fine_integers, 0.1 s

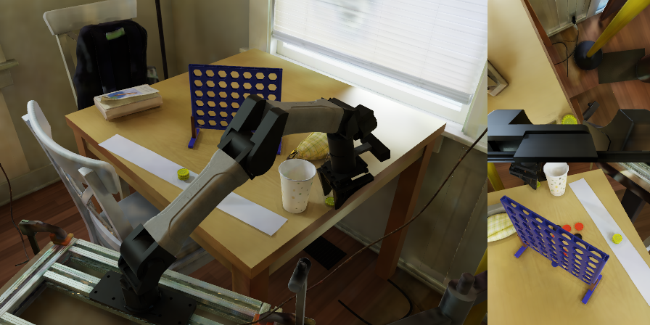R 449 -265 15, 17 -19 -97, -76 -65 -1, 53. Camera -405 -364 726, 75 30 -59, 37 -93 0
44884,-26464,1462,27428,-12583,3652,5321

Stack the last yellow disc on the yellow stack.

44733,-26287,766,27566,-12442,3430,5305
